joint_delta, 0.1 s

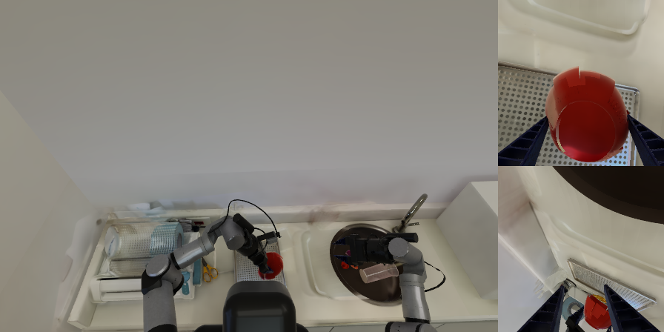R joints -20 -67 -10 -76 -107 82 -21, 423 -367 126, 42 58 -70, -85 -1 -52, 47. L joints -80 37 -54 -88 92 72 99, 383 -77 115, -4 -55 -83, -95 -23 20, 89. Camera -86 -21 1191, 69 1 -72, -2 -100 -3

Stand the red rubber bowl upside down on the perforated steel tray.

R506491502492515492503501 L492501481469476513489493
